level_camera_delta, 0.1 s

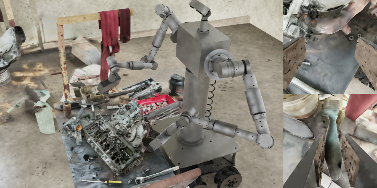R -245 1216 1800, -30 85 44, 75 -8 65, 20. L 59 1187 1249, -47 82 33, 61 2 80, 59. Camera 1317, 0 56 83, 100 0 0

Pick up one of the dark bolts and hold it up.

R500500500500500500480 L488527449503511501499
